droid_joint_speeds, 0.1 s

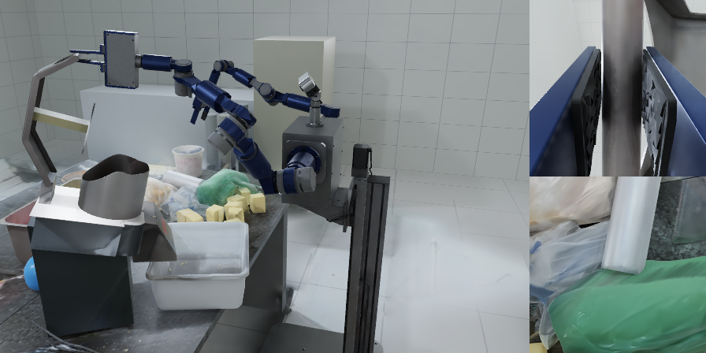R joints 8 77 123 -14 -31 84 -11, 743 -487 443, 42 -7 -90, -17 -99 0, 86. L joints -79 45 49 -93 -55 47 18, 658 512 854, 96 26 9, 8 4 -100, 16. Torso joints 681. Base. Head 13 37. Camera -232 1670 985, 26 -90 -34, -96 -28 0

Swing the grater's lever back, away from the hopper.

[0.00, 0.00, 0.00, 0.00, 0.00, 0.00, 0.00, 0.00, 0.07, 0.01, 0.01, -0.02, 0.27, 0.04, -0.21, 1.00, 0.000, 0.000, 0.000, 0.00, 0.00, 0.00]
